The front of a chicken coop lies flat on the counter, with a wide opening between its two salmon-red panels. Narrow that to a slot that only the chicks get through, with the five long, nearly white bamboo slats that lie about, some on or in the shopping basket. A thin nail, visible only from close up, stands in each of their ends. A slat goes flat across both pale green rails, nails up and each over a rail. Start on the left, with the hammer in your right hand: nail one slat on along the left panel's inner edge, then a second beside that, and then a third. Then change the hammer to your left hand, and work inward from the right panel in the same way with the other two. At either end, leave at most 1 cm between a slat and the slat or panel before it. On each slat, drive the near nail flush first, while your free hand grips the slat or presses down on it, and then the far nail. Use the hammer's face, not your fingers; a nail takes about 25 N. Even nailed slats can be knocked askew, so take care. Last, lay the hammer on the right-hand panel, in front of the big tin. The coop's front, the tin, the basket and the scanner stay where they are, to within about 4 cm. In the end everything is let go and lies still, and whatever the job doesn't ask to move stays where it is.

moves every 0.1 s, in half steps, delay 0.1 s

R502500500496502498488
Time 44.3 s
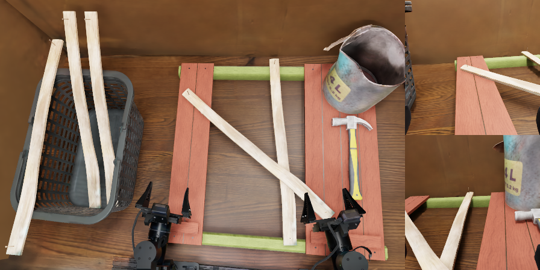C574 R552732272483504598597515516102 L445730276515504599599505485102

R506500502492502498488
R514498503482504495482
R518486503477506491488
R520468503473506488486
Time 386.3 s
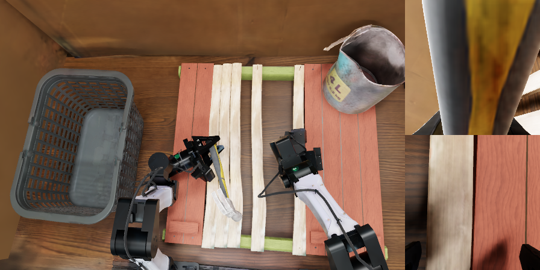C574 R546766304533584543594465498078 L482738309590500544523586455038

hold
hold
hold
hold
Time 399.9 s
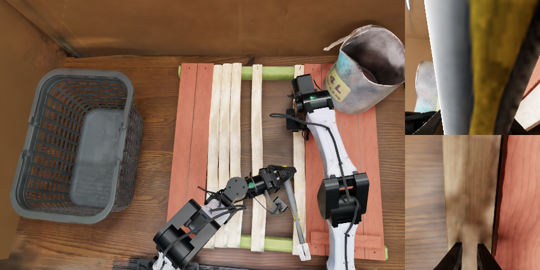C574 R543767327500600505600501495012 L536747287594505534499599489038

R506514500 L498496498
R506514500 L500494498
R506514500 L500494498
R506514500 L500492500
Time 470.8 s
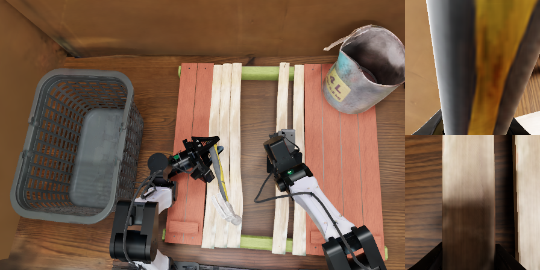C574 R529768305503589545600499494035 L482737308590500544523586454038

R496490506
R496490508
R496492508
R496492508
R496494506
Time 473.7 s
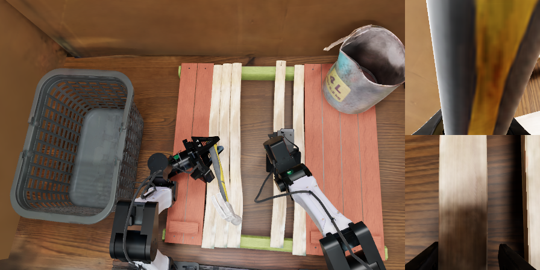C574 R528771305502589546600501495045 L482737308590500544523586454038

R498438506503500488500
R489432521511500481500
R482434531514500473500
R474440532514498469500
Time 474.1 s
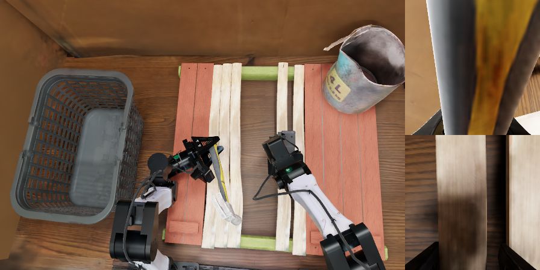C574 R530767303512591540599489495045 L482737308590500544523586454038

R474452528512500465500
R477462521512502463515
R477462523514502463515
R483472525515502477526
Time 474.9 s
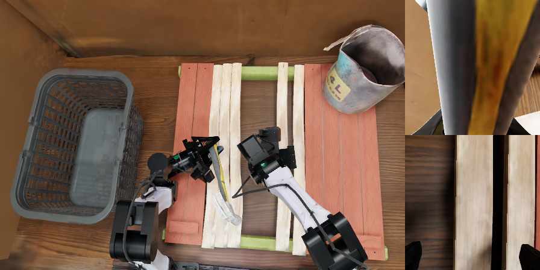C574 R527766306532584544594466497078 L482737308590500544523586454038

R548508497
R554492499
R546476503506500500500
R544472503506498502500
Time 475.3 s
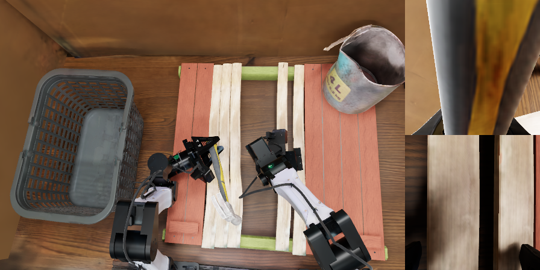C574 R536770304535584542593463496078 L482737308590500544523586454038

R540472506506498504500
R534472504506498502500
R526472504506498502500
R518472505508498500500
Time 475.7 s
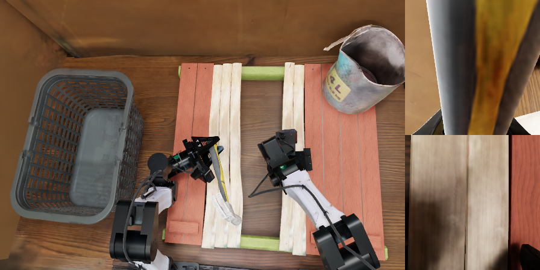C574 R540770304533585542594465497078 L482737308590500544523586454038

R518472505508500498500
R518472505506502496500
R520472505506502496500
R508472508506504496500
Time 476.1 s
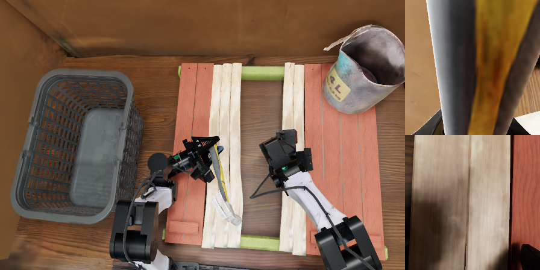C574 R540770304531585543594466498078 L482737308590500544523586454038

R500472508506504496500
R495472510508504498500
R489472511508504498500
R483472513510502495500
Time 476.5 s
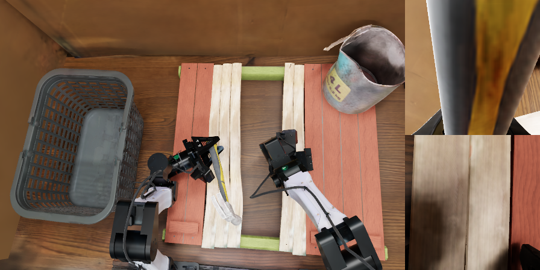C574 R540770304531585542594466498078 L482737308590500544523586454038

R479472515510502495500
R475472519510502497500
R471474522510502499500
R473478522510502499500
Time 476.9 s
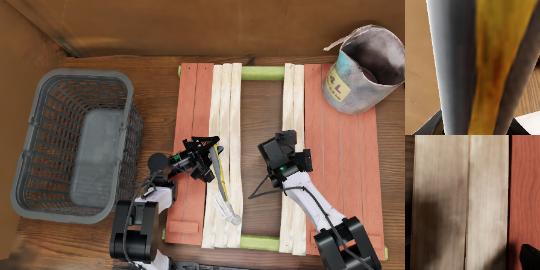C574 R540769303534585541593464498078 L482737308590500544523586454038

R475480519510502501500
R475480519510502501500
R475480519510500501500
R475480519510500501500
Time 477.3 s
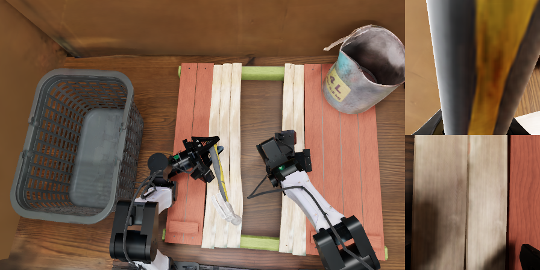C574 R539769303535584541593463497078 L482737308590500544523586454038

R475480519508500504500
R481484513506500504500
R490494505
R494502498
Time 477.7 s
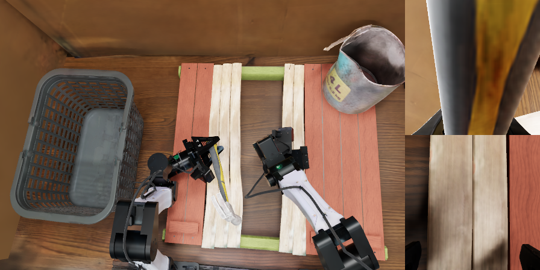C574 R537766306534583545593465495078 L482737308590500544523586454038

hold
hold
hold
hold
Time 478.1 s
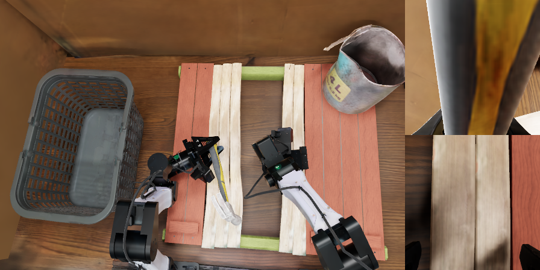C574 R536767306534583544593465495078 L482737308590500544523586454038

hold
R498490500
R496480500
R491466511498500504483
R487454519496502508483
R488462539489504521474
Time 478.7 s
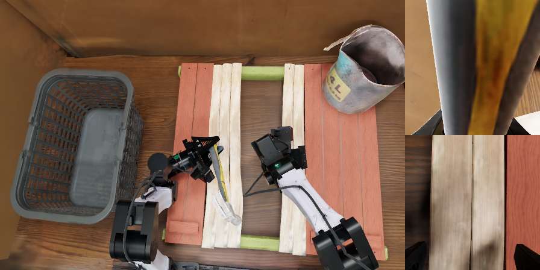C574 R536762306534584542593464496062 L482737308590500544523586454038

R493480551480506529481
R502502560470506536473
R504512564466506540482
R498512566467504544478 L508500498502500500490
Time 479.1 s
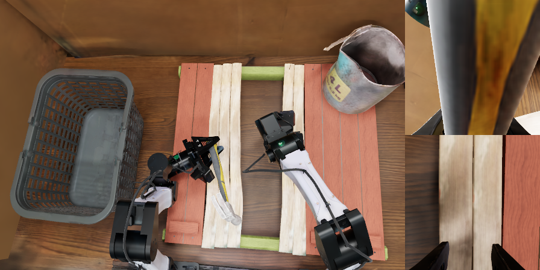C574 R536759315524593529597476495026 L482737308590500544523586454038

R494512564469502546486 L516500495504500502490
R489516555474500542493 L535504486506502504490
R489522545478500535500 L551506479510504505490
R489524525485498525500 L567506474514506507490
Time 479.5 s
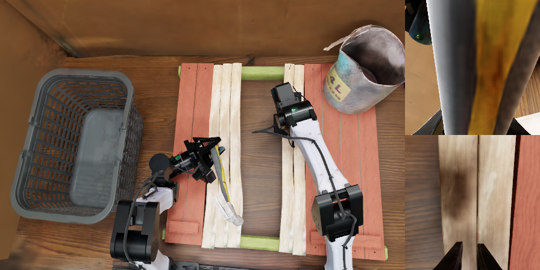C574 R536760326509599513599492493013 L486738306590501543521586454038

R493524512493498518500 L571504474516504507490
R498514502497498512500 L571504474518502507490
R502508500496498508500 L571506476518502507490
R506508500496498506500 L569508478516500507490
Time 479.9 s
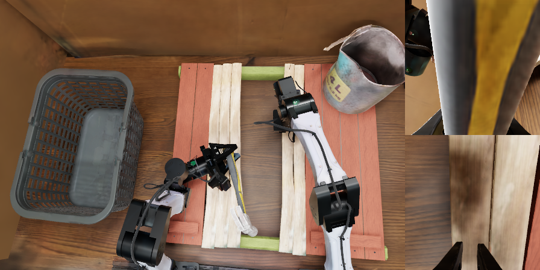C574 R534763326503599511600497494012 L498739301592501538516590459038

R508506502498498506500 L569508478516500507490
R508506502 L569506478516500507490
R508506502 L569506478518500507490
R508506502 L565504480518500507490
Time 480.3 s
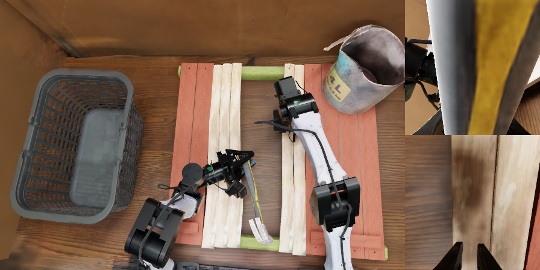C574 R534763327502599510600499494012 L509742296593503536511592463038

R504506500 L557500485518500505490
R500506498 L550492491516498503490
R500506496 L532486500514498501490
R502506494 L530482502516500499490
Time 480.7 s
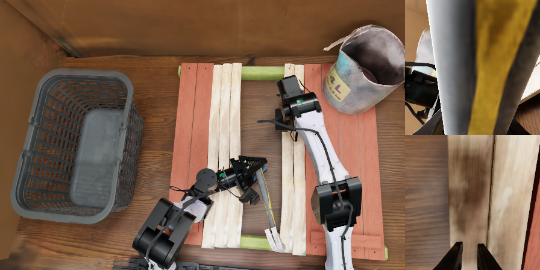C574 R535763327500599511600500495012 L517745293593505536507594467038

R502506494 L530482502516500499490
R502504496 L534482498516502499490
L532478498518502499490
L530476500518502499490
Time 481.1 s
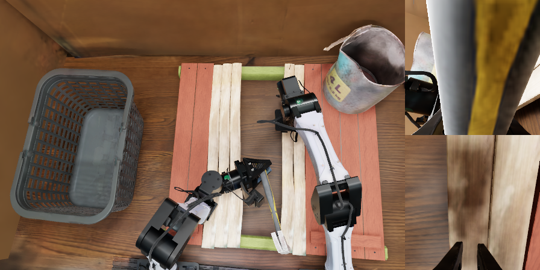C574 R535763327500600510600500495012 L519746292593506536505595470038

L526474502516502497490
L528476500524504501490
L530476500530504504490
L526476500532504504490
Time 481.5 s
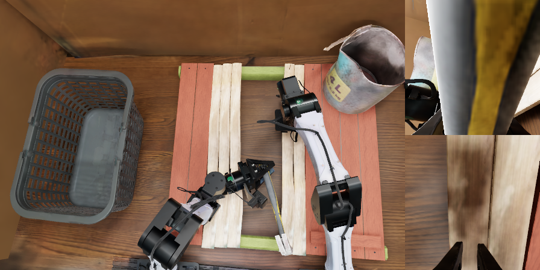C574 R535763327500600510600500495012 L521746291593506536503597476038

L520476501530504504490
L516476503522504501490
L516476503518504499490
L516476503512504497490
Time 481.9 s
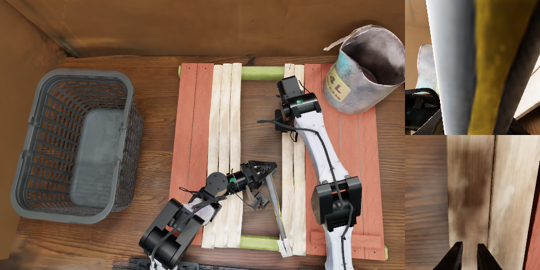C574 R535763327500600510600500495012 L522746291593506536499599485038

L516476503510504495490
L516474503510502495490
L514474503508502496490
L512478501508502496490
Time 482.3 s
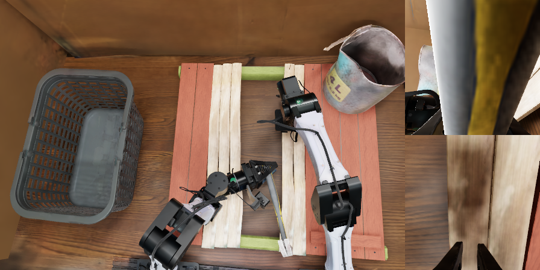C574 R535763327500600510600500495012 L523745291593506535499599487038

L506484502506502496490
L504488500
L502494500
hold
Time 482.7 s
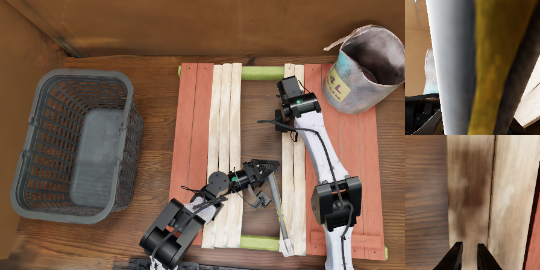C574 R535763327500600510600500495012 L524743292594503535500599489038

hold
hold
hold
R500510500
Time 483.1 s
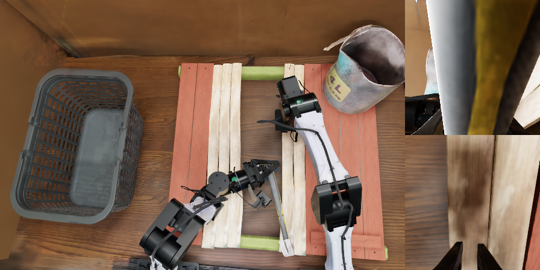C574 R535763327500600510600500495012 L524743292594503535501599489038

R500516500
R500520500
R500518502
R500514502
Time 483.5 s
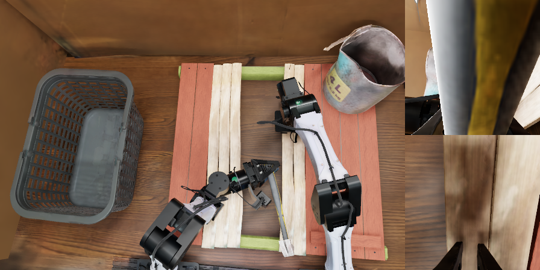C574 R535766326500600509600500495012 L524743292594503535501599489038

R502512502
R504514502
R506516502
R506516502
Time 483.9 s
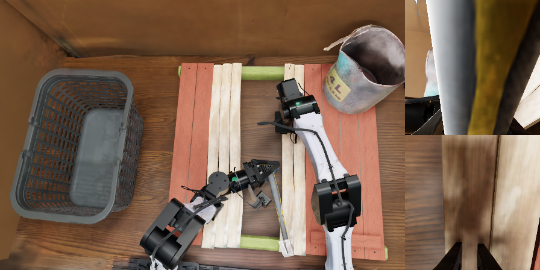C574 R535767326500600510600500495012 L524743291594503535501599489038

R506516502
R506516502
R506516502
R506516502
R506516502
R506516502
R506516502
R506516502 L504500502488500497490
R506516500 L506500502476498495490
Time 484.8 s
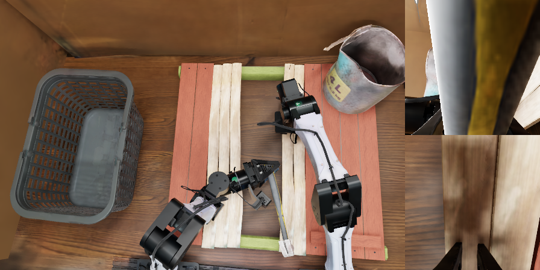C574 R535767326500599510600500495012 L524743292594503535501599489038

R506516500 L506502502445498483490
R506516502 L502500500418496471490
R506516502 L500496502475498491490
R506516502 L500496504543500516490
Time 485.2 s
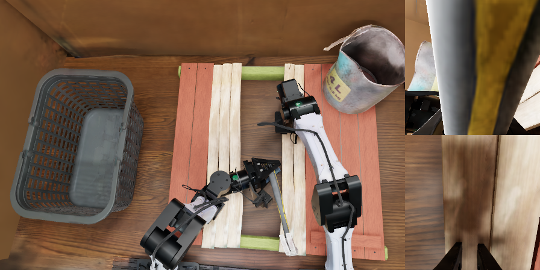C574 R535767326500599510600500495012 L525744291594504534509593464038

R506516502 L498498502605502540490
R506516502 L498502502637502552490
R506516502 L498502502564500524490
R506516502 L498502502480498493490
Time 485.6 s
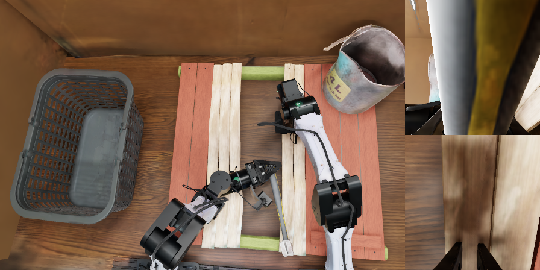C574 R535767326500599510600500495012 L526742291595502532497600501038

R506516502 L492512502427494478490
R506516502 L492512502386492463490
R506516502 L492512502447494485490
R506516502 L492512504523496513490
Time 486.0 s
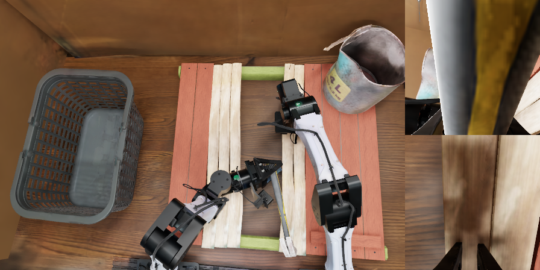C574 R535767326500599510600500495012 L526742291595502532509594468038

R506516502 L492512502592498539490
R506516502 L492512504631498550490
R506516502 L492512504558496525490
R506516502 L492514502476494495490
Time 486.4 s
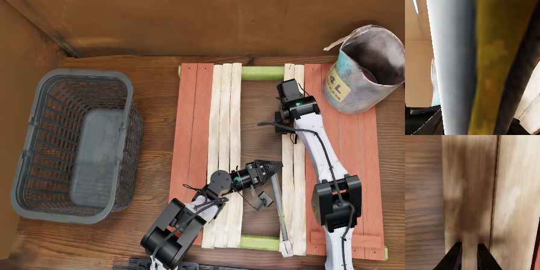C574 R535767326500599510600500495012 L526742291595502531497600502038

R506516502 L490518505423492479490
R506516502 L490518505382492463490
R506516502 L490516505445492485490
R506516502 L490516503523494513490
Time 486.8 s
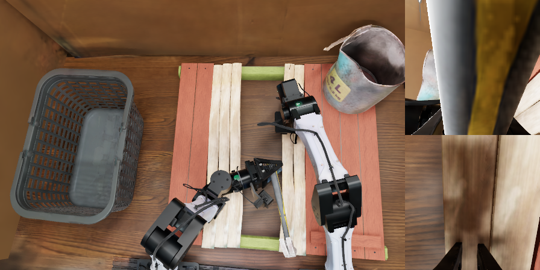C574 R535767326500599510600500495012 L526742291595502532509594468038

R506516502 L490518503592496539490
R506516502 L490518503629498552490
R506516502 L490518503558496527490
R506516502 L490516503474494496490
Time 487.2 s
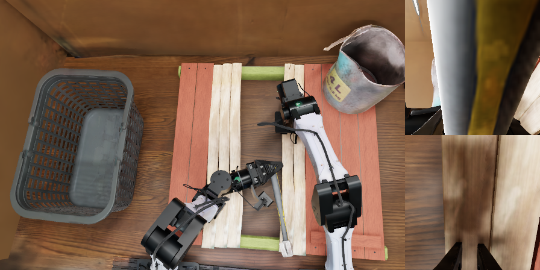C574 R535767326500599510600500495012 L526742291595502532497600502038

R506516502 L490518503423492479490
R506516502 L490518503382492463490
R506516502 L490516503445492485490
R506516502 L490518503523494513490
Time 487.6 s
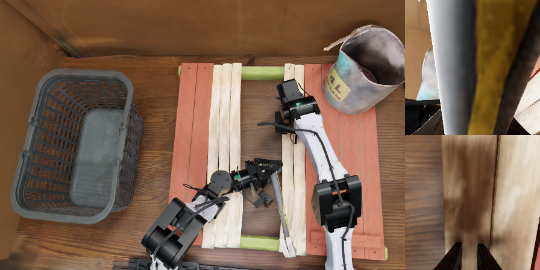C574 R535767326500599510600500495012 L526742291595502532509595468038

R506516502 L490518503592496539490
R506516502 L490518503629498552490
R506516502 L490518501556496527490
R506516502 L490518501474494496490
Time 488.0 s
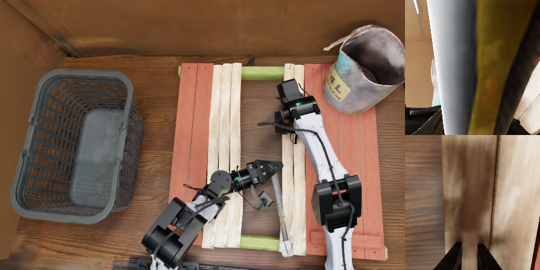C574 R535767326500599510600500495012 L526742291595502532497600503038

R506516502 L490518503423492479490
R506516502 L490518503382492463490
R506516502 L490516503445494485490
R506516502 L490516501523496513490
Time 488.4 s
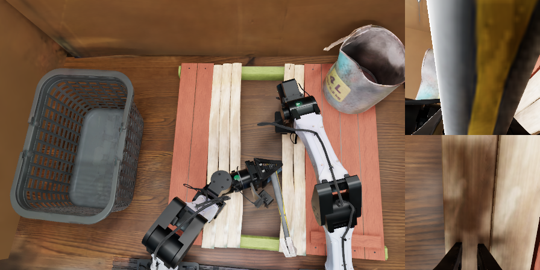C574 R535767326500599510600500495012 L526743291595502532509595469038

R506516502 L490516503592496539490
R506516502 L490518503629498552490
R506516502 L490518503556496527490
R506516502 L490518501474494496490
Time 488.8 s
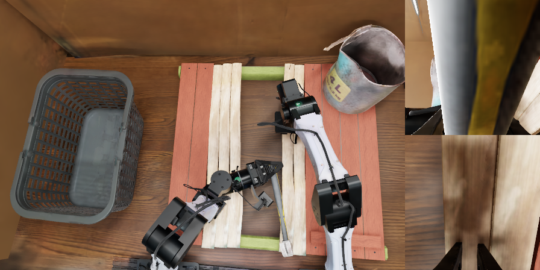C574 R535767326500599510600500495012 L526743291595502532497600503038

R506516502 L490518503422492477490
R506516502 L490520503380492463490
R506516502 L490516503445494485490
R506516502 L490514503523496513490
